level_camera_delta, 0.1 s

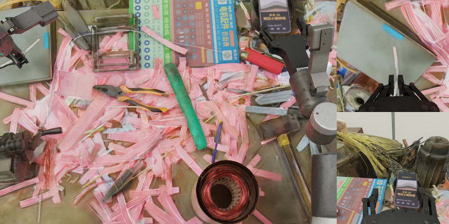R 252 838 428, -17 26 95, 99 2 17, 72. L -368 953 407, -8 97 25, 60 24 -76, 8. Camera 1020, 0 97 26, 100 0 0

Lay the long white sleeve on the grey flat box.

L498509504500499500492
